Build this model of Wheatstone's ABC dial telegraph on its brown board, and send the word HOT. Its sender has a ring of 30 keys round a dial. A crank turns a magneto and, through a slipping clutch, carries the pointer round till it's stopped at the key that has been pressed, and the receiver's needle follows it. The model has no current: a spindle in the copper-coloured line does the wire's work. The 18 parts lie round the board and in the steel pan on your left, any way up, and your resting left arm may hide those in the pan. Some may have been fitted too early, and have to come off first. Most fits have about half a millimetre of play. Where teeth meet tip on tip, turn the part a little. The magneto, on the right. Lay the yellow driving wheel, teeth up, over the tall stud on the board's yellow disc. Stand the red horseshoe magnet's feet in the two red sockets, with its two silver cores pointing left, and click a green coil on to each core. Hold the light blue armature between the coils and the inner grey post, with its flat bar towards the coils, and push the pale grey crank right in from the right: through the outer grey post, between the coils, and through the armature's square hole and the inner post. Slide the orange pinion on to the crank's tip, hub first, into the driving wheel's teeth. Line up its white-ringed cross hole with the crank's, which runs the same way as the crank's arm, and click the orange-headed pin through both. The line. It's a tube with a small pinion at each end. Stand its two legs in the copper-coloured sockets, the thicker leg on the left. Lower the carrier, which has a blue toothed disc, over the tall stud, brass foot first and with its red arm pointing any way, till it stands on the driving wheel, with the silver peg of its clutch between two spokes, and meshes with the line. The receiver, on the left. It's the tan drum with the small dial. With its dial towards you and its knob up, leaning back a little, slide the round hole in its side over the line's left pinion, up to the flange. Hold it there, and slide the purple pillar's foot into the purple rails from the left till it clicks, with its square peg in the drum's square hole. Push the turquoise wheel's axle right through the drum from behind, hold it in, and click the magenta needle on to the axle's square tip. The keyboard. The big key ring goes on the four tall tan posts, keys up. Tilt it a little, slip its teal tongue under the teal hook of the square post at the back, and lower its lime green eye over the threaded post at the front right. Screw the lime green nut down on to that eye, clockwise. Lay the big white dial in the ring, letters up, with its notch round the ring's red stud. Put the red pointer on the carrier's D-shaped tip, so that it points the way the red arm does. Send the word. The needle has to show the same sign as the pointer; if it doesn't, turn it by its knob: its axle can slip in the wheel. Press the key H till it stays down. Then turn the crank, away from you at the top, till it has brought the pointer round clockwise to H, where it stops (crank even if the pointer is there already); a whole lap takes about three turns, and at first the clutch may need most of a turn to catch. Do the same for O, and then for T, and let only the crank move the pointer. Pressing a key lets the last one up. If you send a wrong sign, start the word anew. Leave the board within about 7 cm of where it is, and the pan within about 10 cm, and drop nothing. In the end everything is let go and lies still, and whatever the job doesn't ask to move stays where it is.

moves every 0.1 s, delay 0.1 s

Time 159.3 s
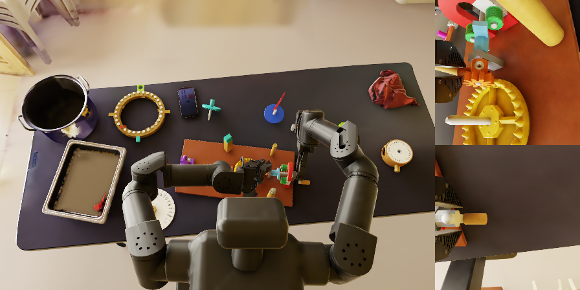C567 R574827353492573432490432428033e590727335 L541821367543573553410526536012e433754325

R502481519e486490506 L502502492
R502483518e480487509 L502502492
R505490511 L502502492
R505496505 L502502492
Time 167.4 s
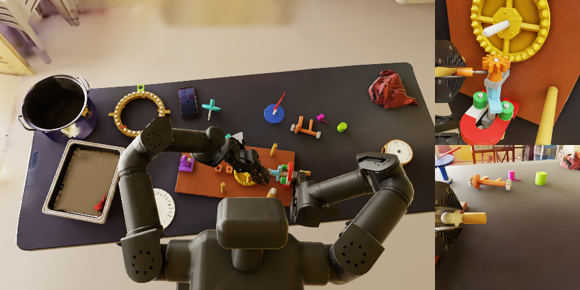C567 R574827356511559580492581442024e616727320 L538818345550582472586453519012e439715338

Le505495501
L500501503
L501502504
L501503504
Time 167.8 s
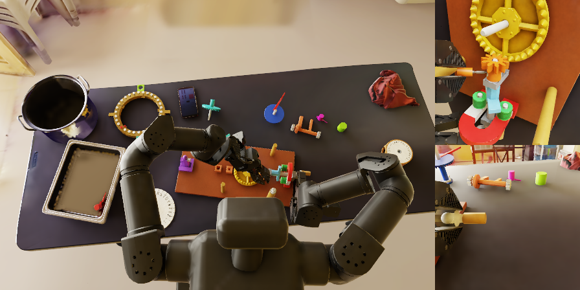C567 R574827356511559580492581442024e616727320 L539818346550582472586454520012e440715338

L500503505
L501504506
L501506508
L501506509
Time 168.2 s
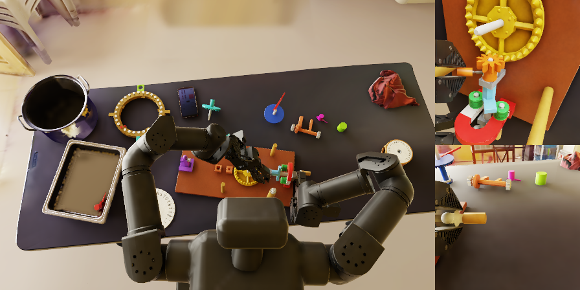C567 R574827356511559580492581442024e616727320 L539819348550581471586453520012e442716338

L501506508e508502501
L499505509502499501490e506499501
L498505512503498501490
L498504512502498501490
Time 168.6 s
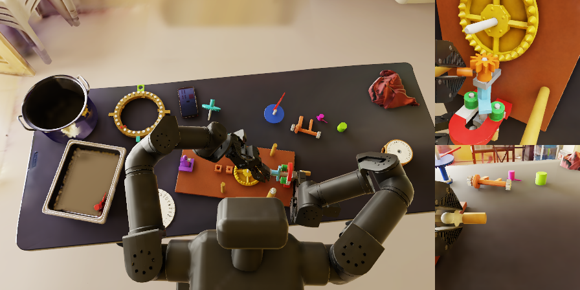C567 R574827356511559580492581442024e616727320 L539821349550581471586454519012e444717339

L498504511502498501490
L497502509
L497501508
L497501507
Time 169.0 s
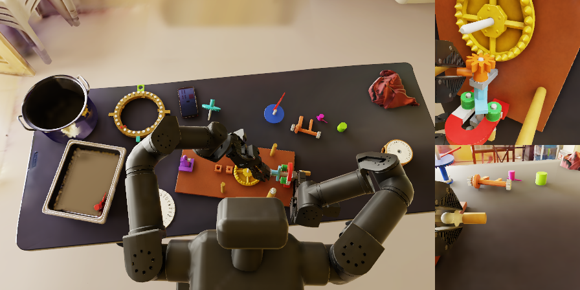C567 R574827356511559580492581442024e616727320 L539822350550582472586454520012e444717339

L497501507
L498501507
L497501507
L498500503
R499500500 L500500500500500500490
R499500500500500500514 L499500500500500500514
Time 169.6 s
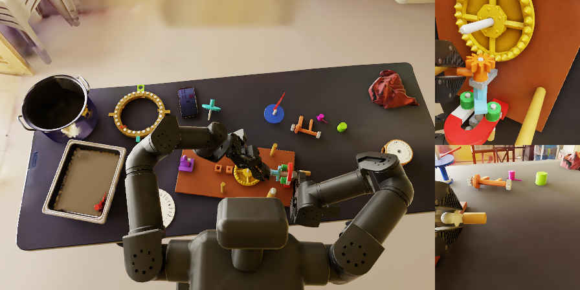C567 R574827356511559580492581442024e616727320 L539822350550582472586454520012e444717339

R500500500500500500511 L500500500500500500509
R500500500500500500509 L500500500500500500506
R500501497
R500502497 L501499498
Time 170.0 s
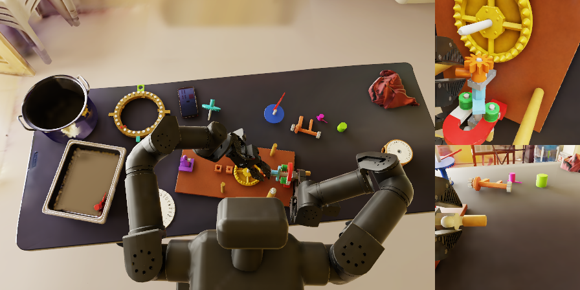C567 R574826357511558581492582443033e616727320 L539822351550582472587454520020e444717339

R500502497 L501500498
R500502497
R504496489 L496489501
R509490480 L492479503
R519486481500502502500 L490467508501499499500
R525485485501504504500 L490461508501498498500
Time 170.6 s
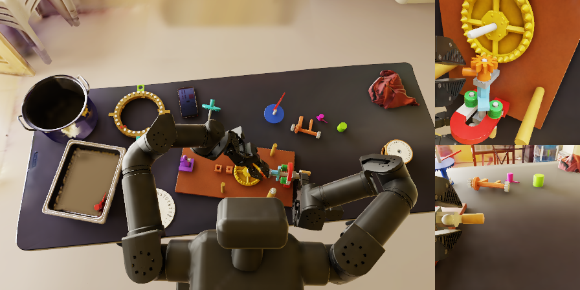C567 R576824352511558580491581442033e620725316 L537816351550582472586454520020e440712338

R536486505500513512494 L483445508504492495514
R544489522498521520494 L476433507506486492514
R538488534499523520500e531484446 L472433503506485489511
R526491534497522519500e516493466 L471441500506485488500
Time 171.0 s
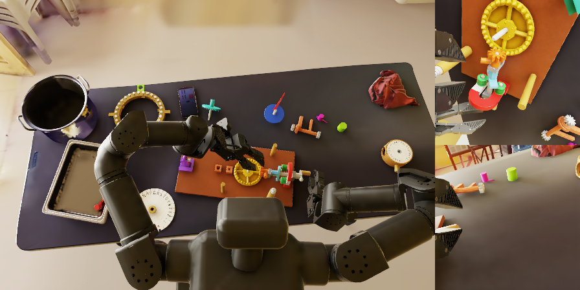C567 R590820355514564575464574443029e634717300 L529794355560578485578445530031e422699331

R517493537496522519500 L468446499505484487500
R515494538496522518500 L468446498504484486500
R512496539496522517500 L469450499503487487500
R510497539495522517500 L472453500502489488500
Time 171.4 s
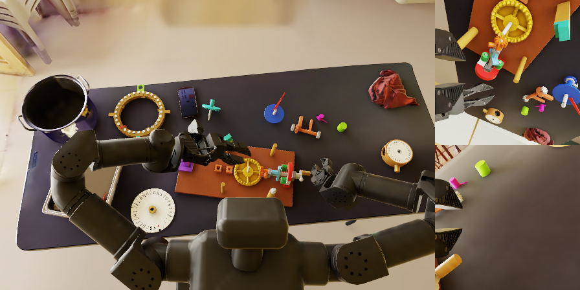C567 R596819368517576563429554455028e637715295 L515771355575566506558430542033e398694312

R506497539495522516500 L481466501502493493500
R505498540495523515500 L489478500501496496500
R502500541495523514500 L495489500
R502501541495524514500 L498497500
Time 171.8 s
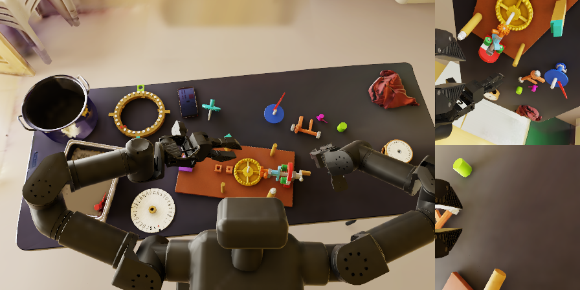C567 R597819383516585549407530479028e633713303 L508759355580558515547424545033e387697299

R500503541494524514500
R499504543494524514500
R496504543496522513500e473515530
R495505542497520512500e472518527
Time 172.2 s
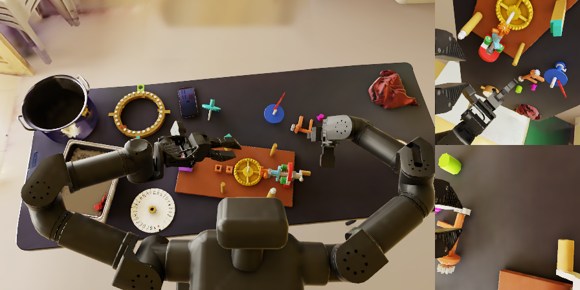C567 R595820399512593536401508512028e623714316 L508758355580558515546424545033e386697298

R495507530498514510500
R496505521500508507500 Le502493501
R499504508500503503500 Le502493501
R500502502
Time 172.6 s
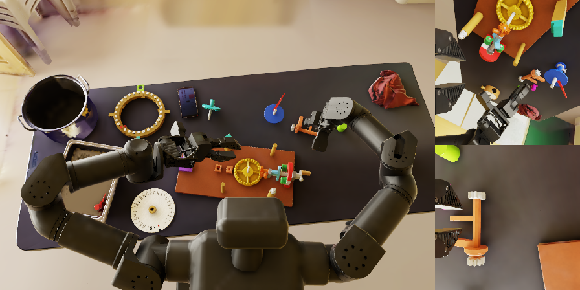C567 R592822411506594532404496529028e615719323 L508758355580558515546424545033e386696298

hold
hold
hold
hold
hold
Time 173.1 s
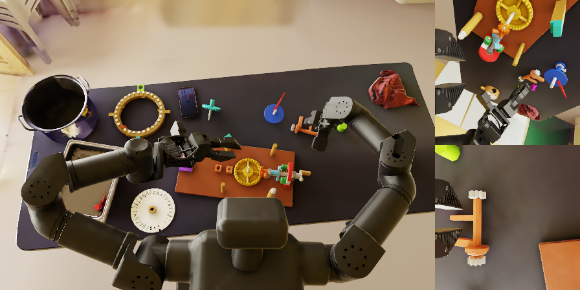C567 R592822411506594532404496529028e614719324 L508758355580558515546424545033e387695298

hold
hold
R501510503
R502521506
R503526505
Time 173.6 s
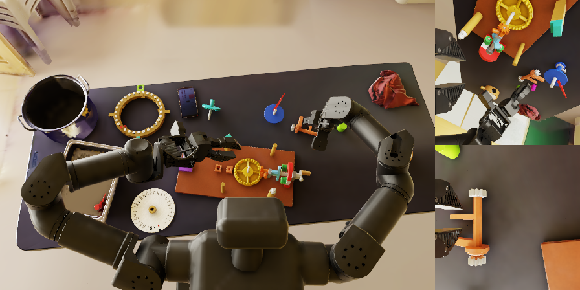C567 R592824412505594533404495529028e612720325 L508758355580558515546424545033e387695298

R503525505
R503521505
R503518503
R503510501499501499493
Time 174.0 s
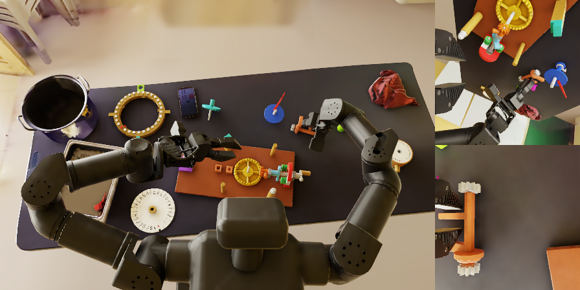C567 R593833415505594533404495529028e606725328 L508758355580558515546424545033e387695298

R502504499499501499493
R501501500500500500494
hold
hold
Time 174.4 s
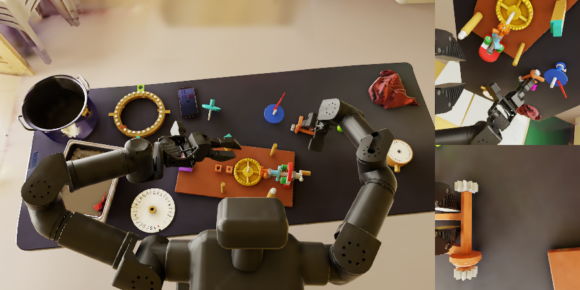C567 R593835415506594532404496529022e604727329 L508758355580558515546424545033e387695298

hold
hold
R501500499500500500479
R501500500500500500479
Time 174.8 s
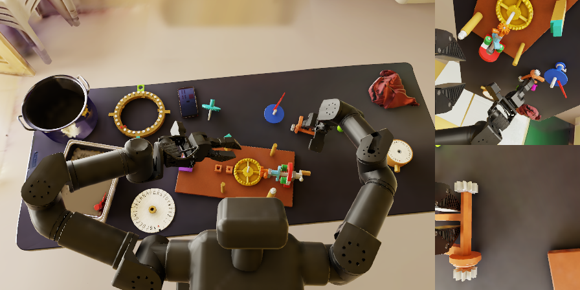C567 R593835415506595532404496529018e604727329 L508758355580558515546424545033e387695298

R501500500500500500486
R500500500500500500491
R499500500500500500491
R499500500500500500490
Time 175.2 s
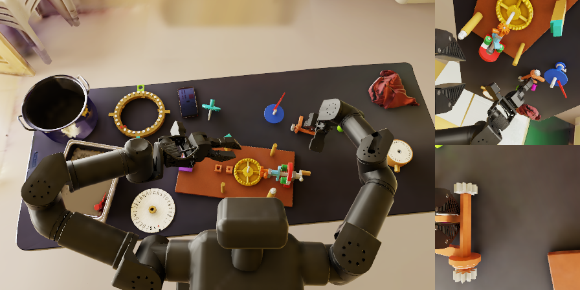C567 R593835415506595532404496529010e604726329 L508758355580558515546424545033e387695299

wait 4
R499488500 L511507502
R499476500 L521515504
R495460499497503505490 L522518502
R490452495494506509490 L519516502
R480447487490508512490 L510509501
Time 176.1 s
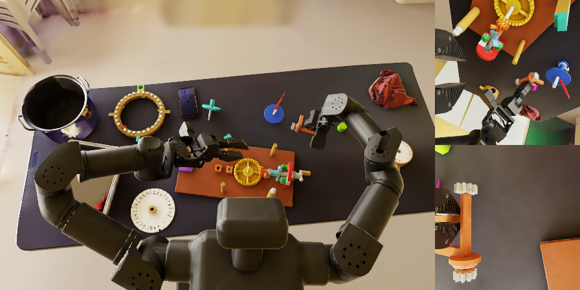C567 R591826412503596527405494532010e607722328 L515763357580558515546424545033e393693306

R472448477486510515490 L502503500
R465451473485511516490
R465455470485511515491e517497488
R462459467484510514490e518499486
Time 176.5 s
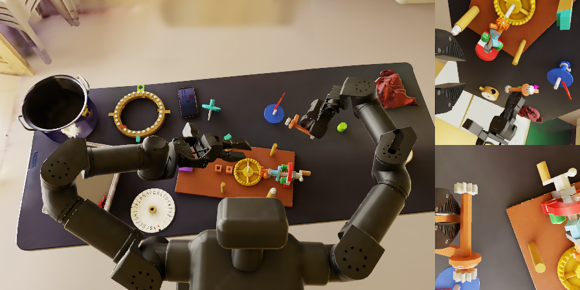C567 R579806400486599505413485548010e611716326 L517765357580558515547424545033e395692309

R459461465484510514490
R458463463483509513490
R458463462482509512490 Le503494501
R457466462481509512490 Le504493501
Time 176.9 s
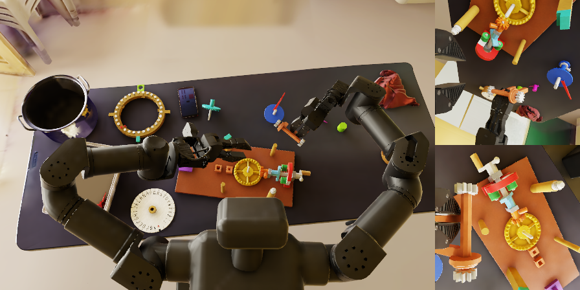C567 R562790384466593483425485565010e617715321 L517765357580558515546424545033e395692309

R457468461480508512490
R456473460478508511490
R454476459477508510490
R459487461478507509490e502512496
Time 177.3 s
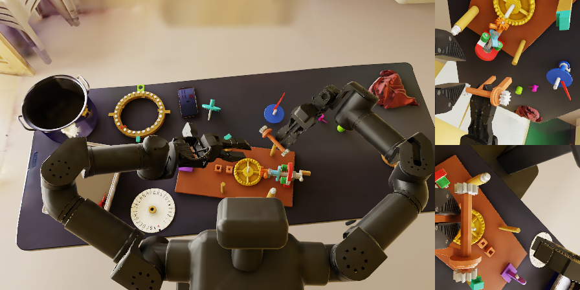C567 R543778367449576460437497577010e620714319 L517765357580558515547424545033e395691309

R463498465480506508490e500518498
R476508477485504506490
R486512488491502504490
R494508497496502502490
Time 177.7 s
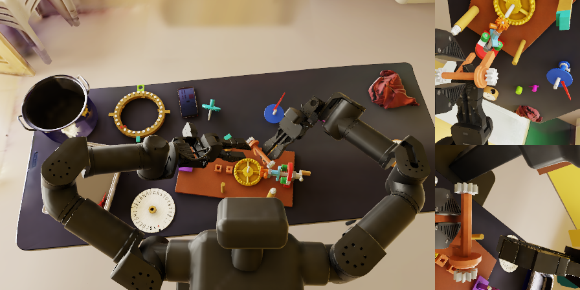C567 R531778354439559447442512580010e620719318 L517765357580558515546424545033e396691309

R498503499
hold
hold
R500499502
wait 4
L509507500
L518514501
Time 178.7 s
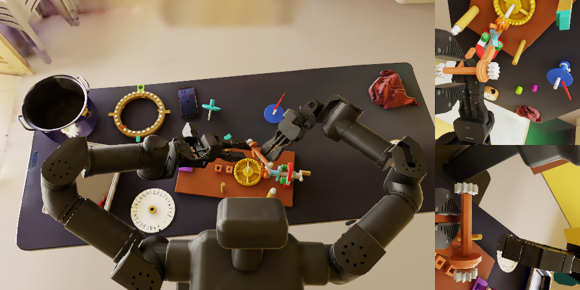C567 R530779354438557446443513581010e620720319 L517765357580558515546424545033e397691310

L520518500
L519516502
L516513502
L514511502
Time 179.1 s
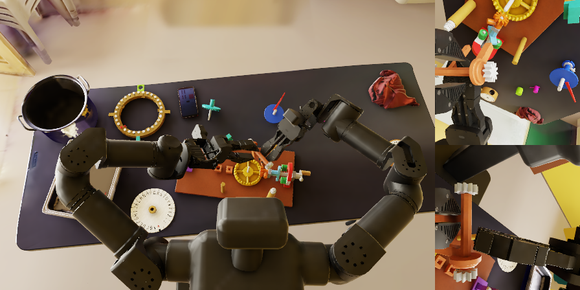C567 R530779354438557447443513581010e620720319 L525771358580558515546424545033e404691317

L508507501500500500492
L502503500500500500492
L500500500500500500493
hold
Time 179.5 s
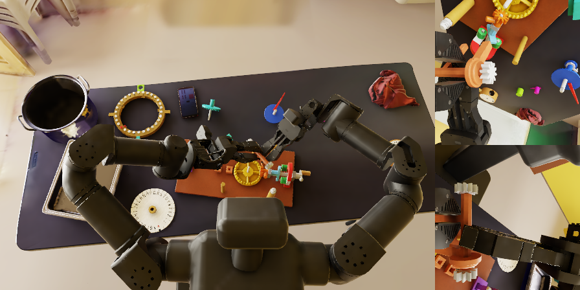C567 R530779354438557447443513581010e620720319 L528773359580558515546424545027e407692320

hold
hold
hold
L500501500500500501475
L500501500500500501475
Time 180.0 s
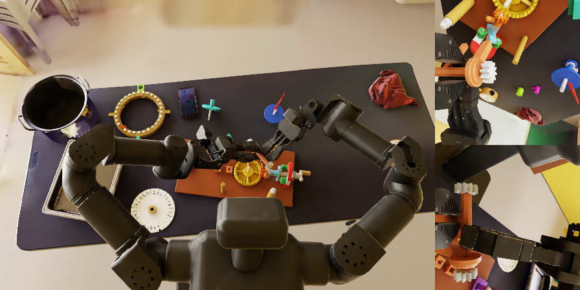C567 R530779354438557447443513581010e620720319 L528773359580558515547424545021e407692320

L500500500500500500483
L500500500500500500487
L500500499500500500487
L500500499500500500487
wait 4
R500500500500500500514
R500500500500500500511
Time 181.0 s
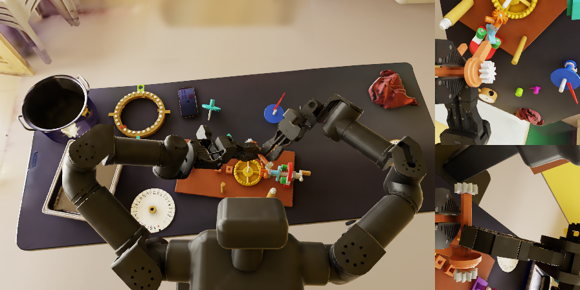C567 R530779354438557447443513581010e620720319 L528773359580558515547424545014e407692320

R500500500500500500509
hold
hold
hold
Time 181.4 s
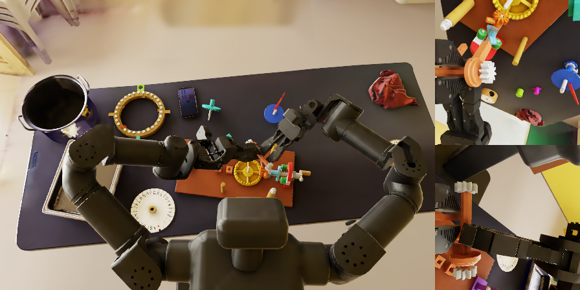C567 R530779354438557447443513581020e620720319 L528773358580558515547424545014e407692320

hold
R510500506
R519499512
R527496516502502498500
R530492516504504496500
R550493514513512490540 L491508502499496502490
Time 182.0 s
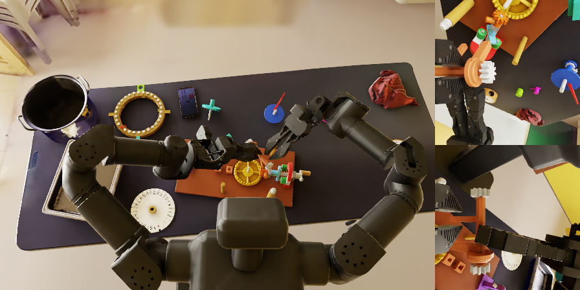C567 R538778358438559448444513582020e622719316 L528773359580558515547424545014e407692320

R566497510520519484540 L482517504498491505490
R571503504521520486530 L469528505497483508490
R566509501520518489513 L461533505497477510490
R565519499518519490500 L460535503498474509490
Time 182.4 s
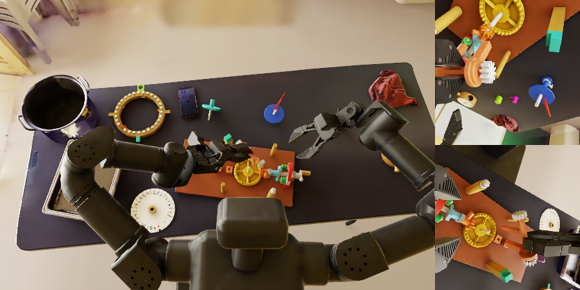C567 R563779364443580484467496594057e636713296 L518782362570565529542429557014e406693320

R563522500519519492500 L464534501500473508490
R554526498517517494500 L468537499502474506490
R545529496515516496500 L473537500504475503490
R526526496510511498500 L482539498503480501490
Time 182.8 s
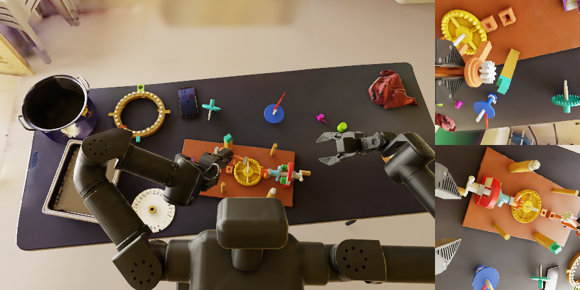C567 R587788367452585522491470595059e643713272 L501796365546570555522431569014e412702326

R513522495505507499500e500493487 L491538498502485500490
R503511497503503499500e500493496 L496533498500492500490
R502507494 L500526498e504525500
R501502497 L499513499e501513499
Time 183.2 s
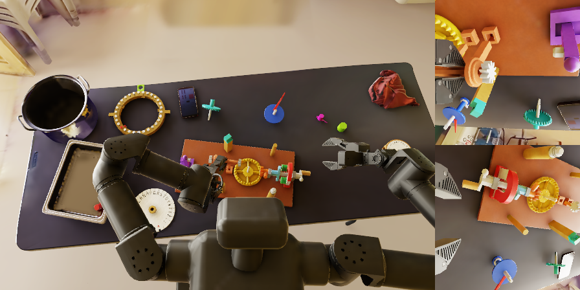C567 R592794367455583534499462592059e644711265 L497809365535568564509429570014e418719331

R502501499 L498506497
R502500500
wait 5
L501501500
L502502499
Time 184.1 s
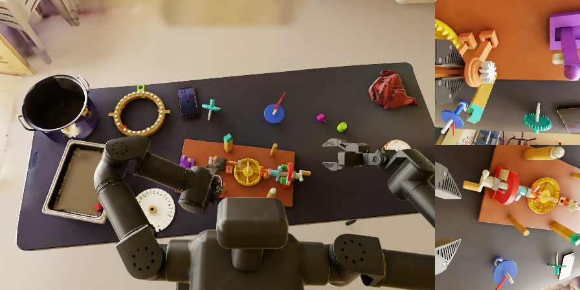C567 R592794367456583534499462592059e644711265 L497811364534569564509430570014e418722331

L502501500
hold
L500501500
L500503500
L501505500
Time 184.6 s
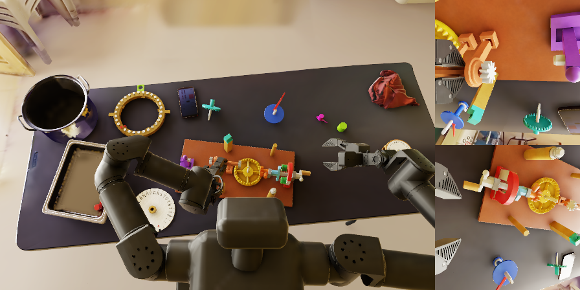C567 R592794367456583534499462593059e644711265 L497812364534569564509429570014e418723331

L501505500
L501507500
L500509500
L500510500
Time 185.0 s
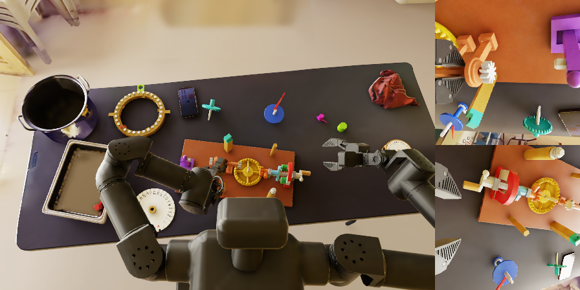C567 R592794367456583534499462593059e644711265 L497814364534569564509429570014e418724331

L500510500
L499508499
L499505498
L499503498
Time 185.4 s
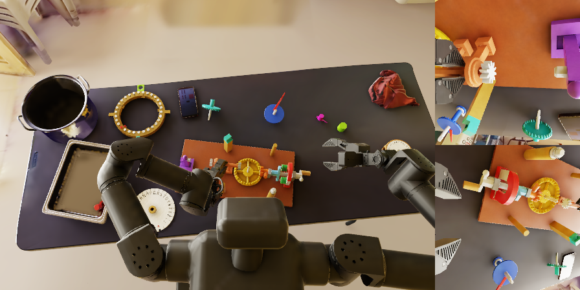C567 R592794367456583534499462593059e644711265 L497817364535568564509429570014e419726331

L499502498
L499502499
L499502499
L499502499
L499502499
L499502499
L499502499
L500501499
L500500500
L500500500500500500514
L500500500500500500510
L500500500500500500508
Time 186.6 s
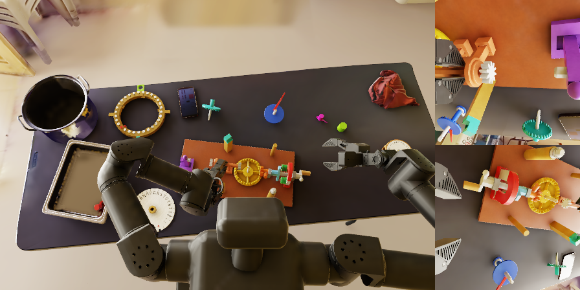C567 R592794367456583534499462593059e644711265 L497818364534568564509429570018e419726331

hold
hold
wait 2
L497490495
L494480489
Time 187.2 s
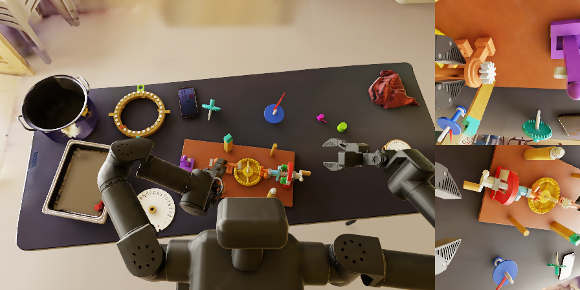C567 R592794367456583534499462593059e644711265 L497817364534569564509429570023e418725330

R493503511499502502484 L488474491499501499500
R486505521499504504484 L484474493497502498500
R472507537500508509488 L462475503492502498515
R465510548499513512495 L444476512487502499515
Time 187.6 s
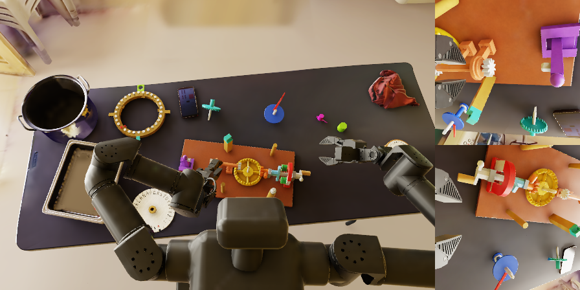C567 R589796373454581536506463593047e643713271 L490809360537571560510433574024e408717324

R462513551498514513500 L436477518486500502512
R461513551497514514500 L440479519486499504505e458472443
R463514551496514515500 L446488521483498504500
R462513552497513516500 L452497521479498503500
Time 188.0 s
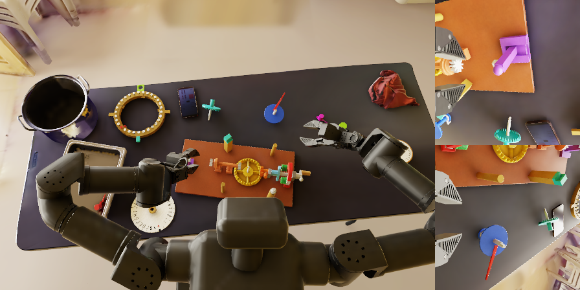C567 R574800394447573544534471589044e639719290 L467802364536585539513454588037e388702303

R465512549498511514500e476527539 L462509519477499499500
R467511545497509512500e474529534 L471518517477499495500
R475509532498506508500 L478529510479500493500
R483506521499504505500 L484533508482500491500
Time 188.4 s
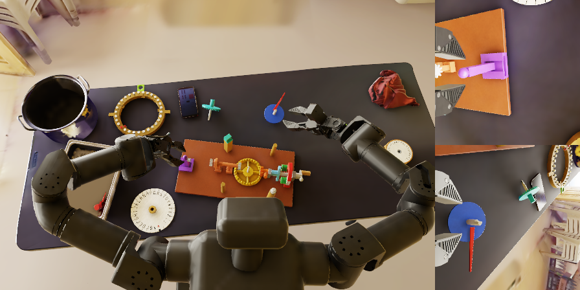C567 R561804413442564549551482584044e630728305 L454807368541591508513485598037e388701302

R492502510500502503500 L489529503487500493500
R496500504 L492521503493500495500
R498500501 L498510501497500497500
R497499500 L498504500
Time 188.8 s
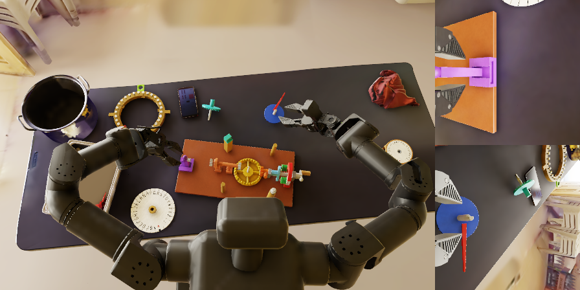C567 R558806417441563551554484583044e626730308 L451816369550586494513500599037e391707308

R497499500
R497499500
R498499501
hold
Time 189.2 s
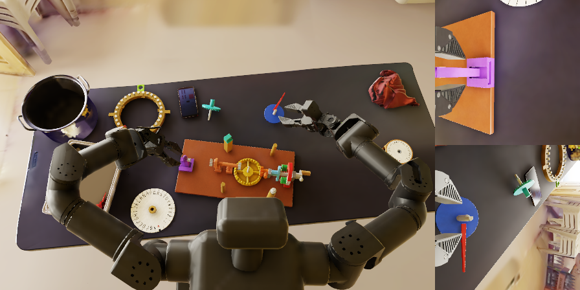C567 R558805417441563551554484583044e626730308 L450817369550586494513500599037e391707308

hold
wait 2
R494507506500498499500
R487514512500496498500
R484517512500496499500
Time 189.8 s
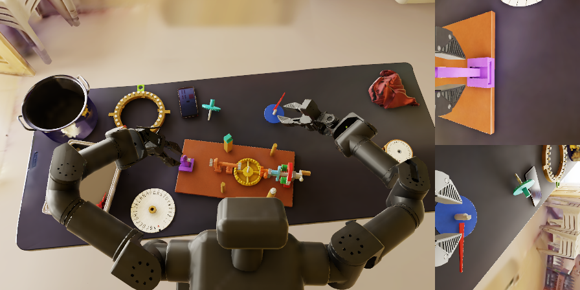C567 R556807419440563550552483584044e624732310 L450817369550586494513500599037e391707308

R486518511
R489517509
R489514507
R494508503499499500479
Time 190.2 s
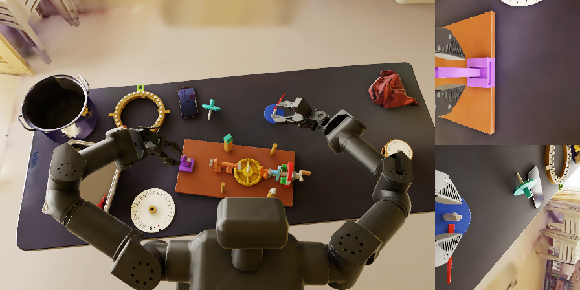C567 R550812423439563549550483585044e617736316 L450817369550586494513500599037e391707308

R498504499499499500479
R501502499500500499484
R501502499500500499493
R501502499
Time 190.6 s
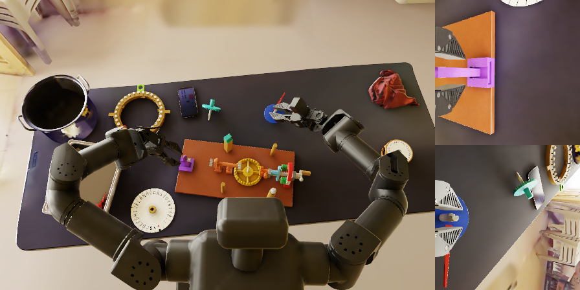C567 R549814424439563548550483585025e616736317 L450817369550586494513500599037e391707308

hold
hold
hold
R500500500500500500477
R500500500500500500477
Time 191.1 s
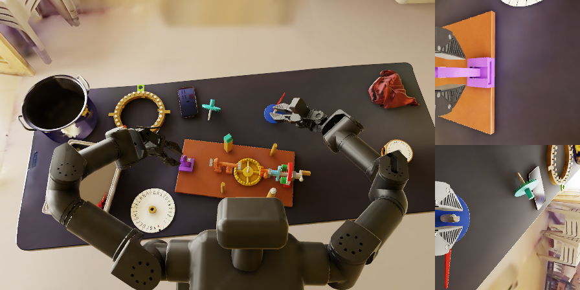C567 R549814424439563548550483585019e616737317 L450817369550586494513500599037e391707308

R500500500500500500485
R500500500500500500489
R500500500500500500489
R500500500500500500489
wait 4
R500488500
R500477500
